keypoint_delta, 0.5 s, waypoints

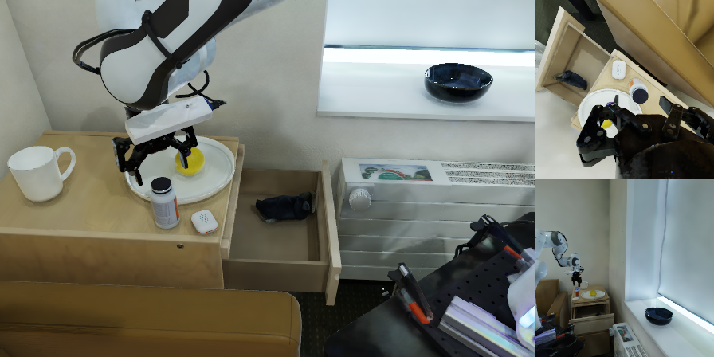R -202 508 626, 3 100 -1, -84 2 -54, 85. Camera 829, 0 64 77, 100 0 0

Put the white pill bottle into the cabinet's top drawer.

R494551500495502503496499502
